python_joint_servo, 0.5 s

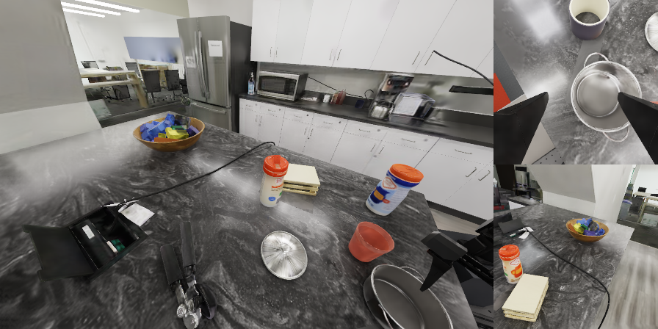R joints 35 85 61 -39 0 2, 288 204 109, 37 25 -89, 55 -84 -1, 86. Camera 625 318 428, 12 -81 -58, -98 -17 4
arm.servo_j([0.619, 1.491, 1.058, -0.675, 0.006, 0.042])
arm.gripper.move(0.086)

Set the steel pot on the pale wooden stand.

arm.servo_j([0.669, 1.511, 1.043, -0.666, 0.019, 0.053])
